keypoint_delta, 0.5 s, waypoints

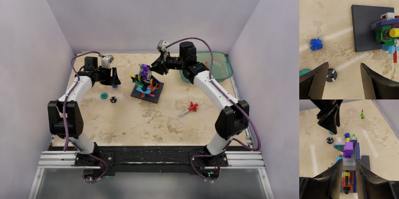R 15 656 553, -92 25 31, 31 -3 95, 25. L -201 812 571, 49 68 55, 87 -32 -38, 59. Camera 954, 0 87 48, 100 0 0

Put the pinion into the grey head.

R500500500502500504499501496 L469539515491523482512466529
